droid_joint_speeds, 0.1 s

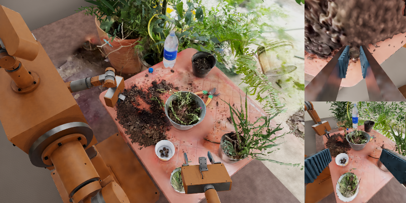R joints 104 -73 -55 -104 73 110 -60, 386 -343 296, 44 75 -50, 86 -50 0, 88. L joints -83 -97 125 -109 10 108 24, 308 225 22, 0 -1 -100, -82 -57 0, 18. Camera 67 -482 1189, 30 43 -85, 82 -57 0

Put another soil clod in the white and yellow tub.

[0.00, 0.00, 0.00, 0.00, 0.00, 0.00, 0.00, 0.00, -0.02, -0.02, 0.03, -0.12, 0.01, 0.15, 0.00, 0.88]
